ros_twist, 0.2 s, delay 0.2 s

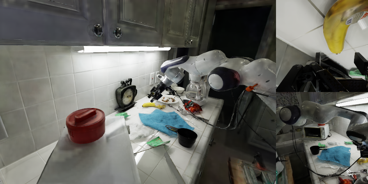R 705 -427 67, 55 31 -78, -62 77 -13, 61. Camera 379 532 489, 39 -86 -34, -90 -43 4

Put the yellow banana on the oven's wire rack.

twist: {linear: {x: -0.029, y: -0.049, z: -0.067}, angular: {x: -0.01, y: -0.01, z: -0.06}}
gripper: {position: 0.061}
